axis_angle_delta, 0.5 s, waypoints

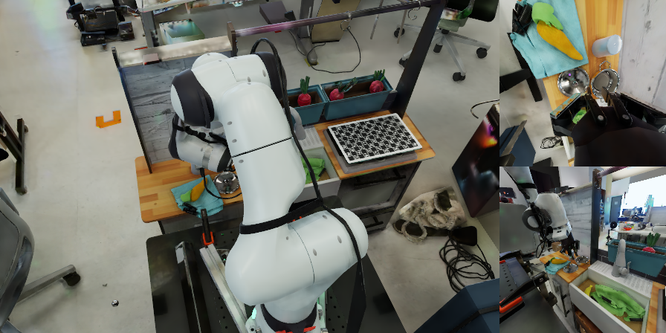R 598 37 77, 29 -2 -96, 96 -4 29, 28. Camera -274 148 1166, 60 -14 -79, -22 -98 0

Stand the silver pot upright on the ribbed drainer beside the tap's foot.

position: 1.3 -0.7 -5.2; rotation: 0.27 0.04 0.96 0.3; gripper: 2.8
